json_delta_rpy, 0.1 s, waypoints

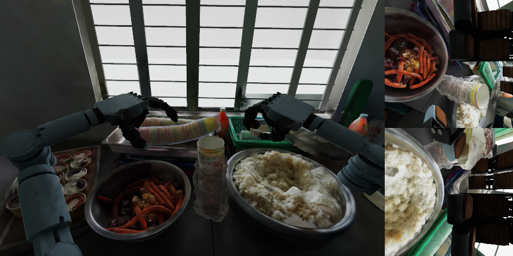R 558 -199 352, 24 22 -94, -88 -35 -31, 24, tips -72 -78 103, -75 -113 112, -51 -120 108, -14 -81 62, 5 -92 53. L 514 116 367, 7 -23 -97, 87 -46 17, 115, tips -79 57 118, -103 184 107, -80 198 102, -12 82 61, 8 92 53. Base. Camera 50 -1 617, 90 0 -44, 0 -100 0

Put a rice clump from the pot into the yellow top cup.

{"right": {"position": {"x": 9.2, "y": 22.1, "z": 1.9}, "rotation": {"roll": 0.7, "pitch": -0.6, "yaw": -0.8}, "thumb": {"thumb_x": 0.1, "thumb_y": -0.1, "thumb_z": -0.1}, "middle": {"middle_x": 0.2, "middle_y": 0.6, "middle_z": -0.3}, "ring": {"ring_x": 0.0, "ring_y": -0.1, "ring_z": 0.1}, "little": {"little_x": 0.0, "little_y": 0.1, "little_z": -0.2}}, "left": {"position": {"x": 0.0, "y": 0.0, "z": -0.3}, "grip": 0.79, "thumb": {"thumb_x": 0.8, "thumb_y": 0.6, "thumb_z": -0.3}, "index": {"index_x": 0.7, "index_y": -1.3, "index_z": 0.6}, "middle": {"middle_x": 0.4, "middle_y": -0.8, "middle_z": 0.5}, "ring": {"ring_x": 0.0, "ring_y": -0.1, "ring_z": -0.1}}, "base": {"forward": -0.4, "left": 0.4, "turn_left": 0.0}}
